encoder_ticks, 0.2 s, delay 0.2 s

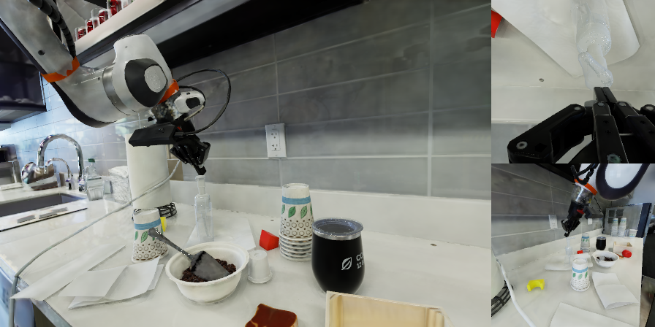R joints 2 -11 24 -146 -7 166 18, 512 237 203, 50 12 -86, -24 97 0, 0. Camera 136 -324 281, 70 71 -10, 71 -70 -7
2068,1927,2320,392,1970,3936,2255,0

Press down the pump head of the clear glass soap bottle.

2064,1931,2324,374,1964,3947,2261,0
